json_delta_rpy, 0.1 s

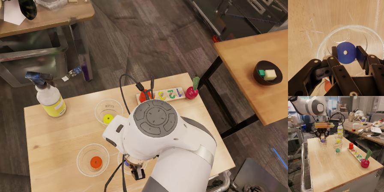R 564 156 86, -1 3 -100, -86 51 3, 36. Camera 545 269 704, 21 -43 -87, -70 -69 17

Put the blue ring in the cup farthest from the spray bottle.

{"arm": {"position": {"x": 0.2, "y": -0.1, "z": -0.6}, "grip": 0.00}}
